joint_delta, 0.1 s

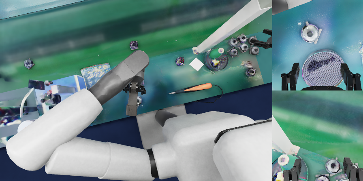R joints -21 41 54 -117 11 57 71, 361 -433 199, 74 32 -59, 38 -93 -3, 72. L joints -134 45 138 -121 -13 -52 -69, 246 202 143, -23 8 -97, 35 94 0, 72. Camera 209 202 835, 6 -2 -100, -23 -97 0

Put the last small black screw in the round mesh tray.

L487507504491493499494501
